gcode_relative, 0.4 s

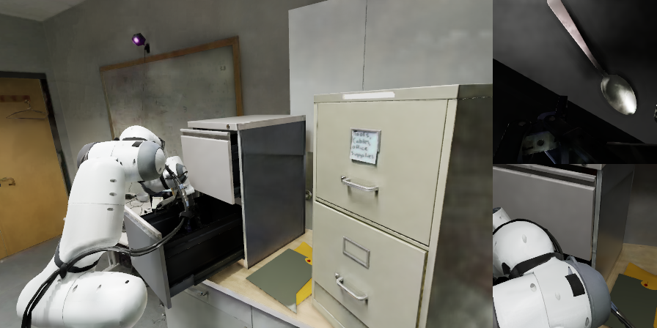R 572 258 203, -1 -31 -95, 95 29 -10, 83. Camera -184 -539 760, 81 53 -24, 54 -84 -5

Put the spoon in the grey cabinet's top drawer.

G91 G1 X-10.0 Y8.1 Z3.8 A4.3 B3.4 C15.2 S83.1
